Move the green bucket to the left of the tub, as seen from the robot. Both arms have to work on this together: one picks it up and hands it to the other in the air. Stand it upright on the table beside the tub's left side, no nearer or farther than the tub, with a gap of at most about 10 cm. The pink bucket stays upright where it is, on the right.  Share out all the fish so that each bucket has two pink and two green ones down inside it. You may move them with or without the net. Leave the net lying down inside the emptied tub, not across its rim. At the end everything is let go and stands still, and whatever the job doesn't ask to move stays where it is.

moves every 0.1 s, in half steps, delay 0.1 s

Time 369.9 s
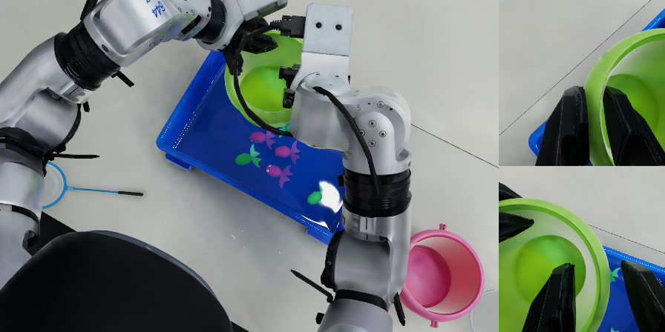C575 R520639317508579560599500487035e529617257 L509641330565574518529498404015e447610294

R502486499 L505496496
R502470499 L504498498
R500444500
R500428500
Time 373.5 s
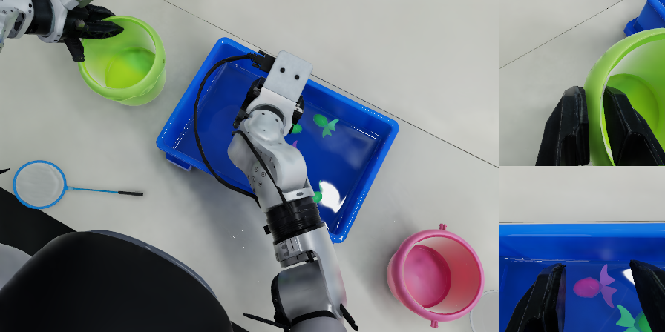C575 R512668325524566571590513458048e517632250 L455655344562572531546498411015e419611284

R494500501 L488504499
R496500500 L487504500
L489504501
L491504500
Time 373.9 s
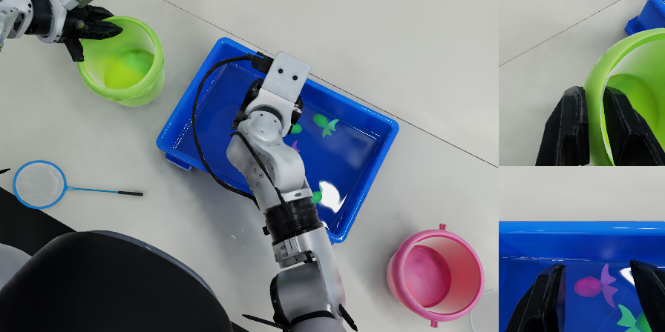C575 R512668325524566571590512459048e517632250 L455655344561573531547498412015e419611284

L493502499
hold
hold
hold
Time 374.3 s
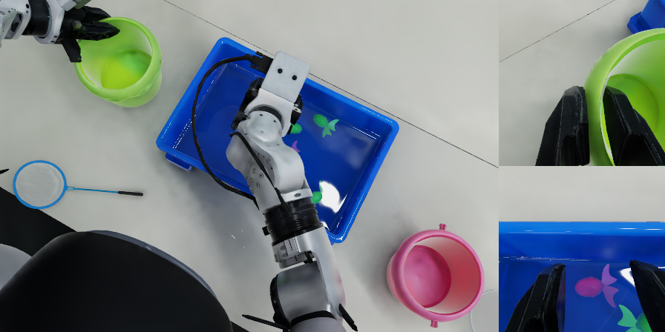C575 R512668325524566572590512459048e516632250 L454655344560573531547498412015e419611283

hold
R495524504 L494520492500500500506
R490550507 L486542485
R497564504 L490550489
R508558503 L503542496504500494500
R510540502 L504530503
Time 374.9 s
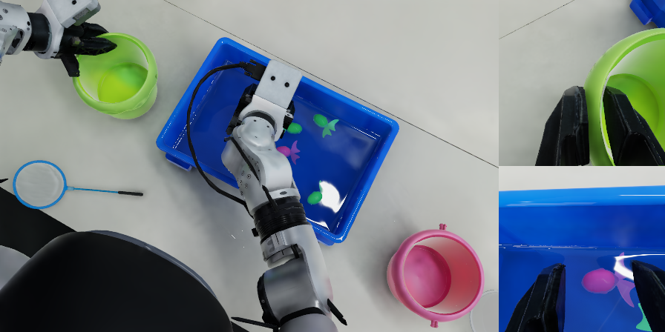C575 R510676326523566572590514459048e513631251 L452662341560574530547498412015e418614282

R507532497 L501524502
R506518495497502499495 L501512502500500500520
R503516492496500500495 L504510498500500500519
R503514492496500500492 L504504498500502500512
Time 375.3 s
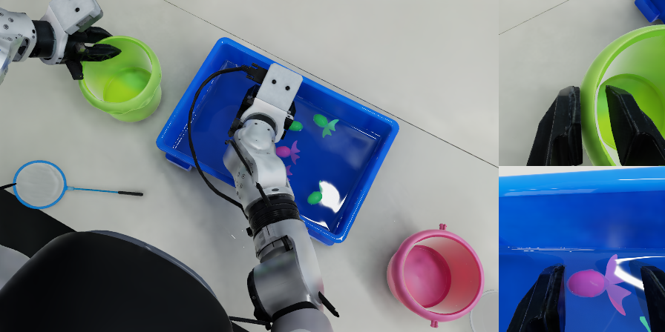C575 R511678327524564573590514459046e511630253 L451666341561573531548498412027e419616282

R500514491494500501492 L505502497
R498512492494498501492 L504504498
R497512493494498501492 L504504498
R495512494496498500492 L504502498
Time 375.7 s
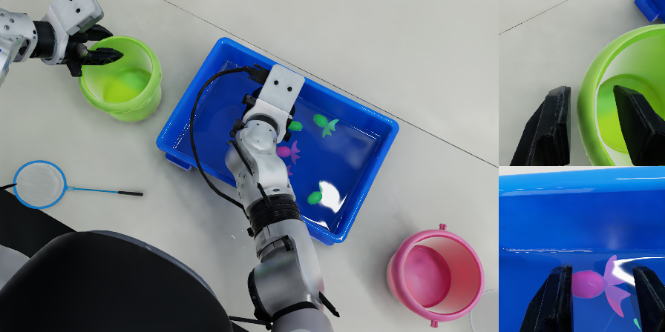C575 R511679327525564573590513458037e511630253 L452666341561573532548498412033e419616282

R495510494496498500492
R495510494496498502495
R495510494496498502495
R495488494496498502506 L500490500
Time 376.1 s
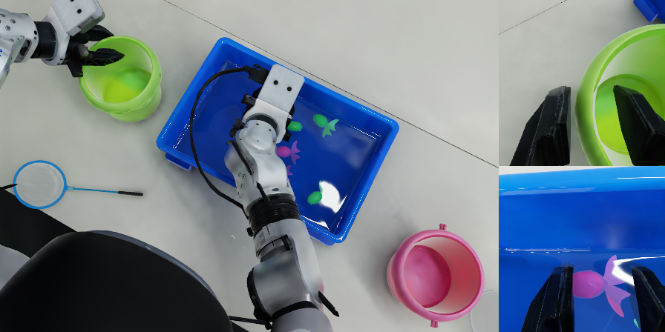C575 R511679327525564573590513458036e511630253 L452666341561573531547498412033e419616282

R497468493 L500480500
R497444495 L500470500
R504424505 L499462503
R503426505 L501464502
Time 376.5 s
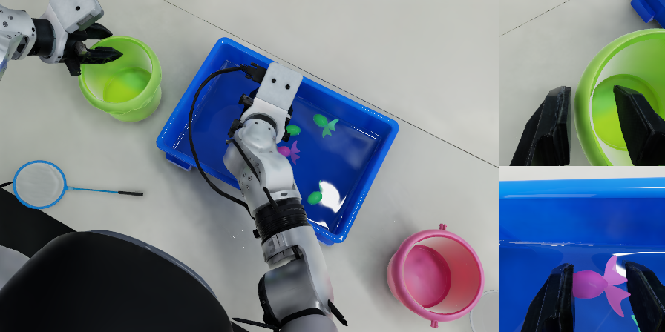C575 R510674325522566572591512460036e514632251 L452663341560574531547498412033e418615282

R506438504 L501468502
R511444504 L500470504
R510458506 L500480504
R510450506 L500474504
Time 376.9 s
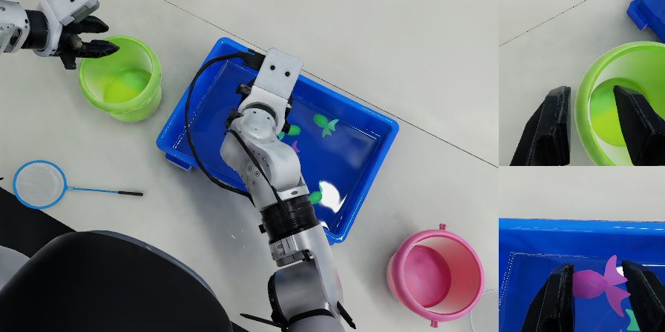C575 R509666325522566572591512461036e516631251 L452659341560574530547498412033e417612282

R512436506502506499500 L499468503
R512446506 L501472502
R511468504 L501484502
R512486503503506501500 L502490504
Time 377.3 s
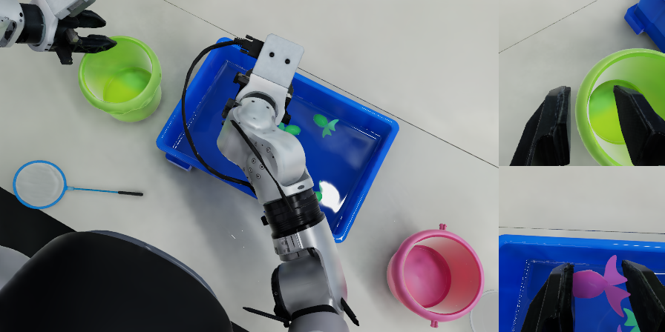C575 R509659325522566572592512462036e517630252 L452656341560574530547498412033e416611282

R513486505504506500500 L500490504
R513486505504506500500 L497492504
R513488505504506500500 L497492504
R511490504 L499494503
